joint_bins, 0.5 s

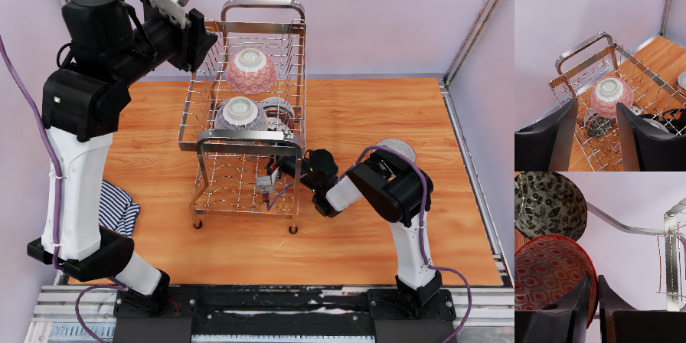R joints 39 121 46 78 -16 -97, 403 32 154, 59 81 5, -14 4 99, 6. L joints -23 87 136 -55 12 14, 325 139 554, 81 -57 -12, -59 -78 -21, 42. Camera -189 30 962, 51 3 -86, 1 -100 -3

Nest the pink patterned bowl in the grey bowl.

128 128 128 128 128 128 0 128 128 128 128 128 128 123
